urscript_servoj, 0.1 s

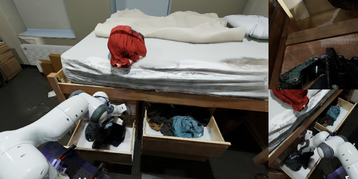R joints -4 85 16 -81 19 205 -33, 725 55 -614, 59 4 -81, -6 100 1, 1. Camera 21 -434 403, 68 36 -64, 47 -88 0
servoj([-0.0683, 1.4754, 0.2744, -1.4143, 0.3355, 3.5808, -0.5765])
rq_move(251)

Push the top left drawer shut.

servoj([-0.0426, 1.5259, 0.2536, -1.3030, 0.3472, 3.5349, -0.5447])
rq_move(252)
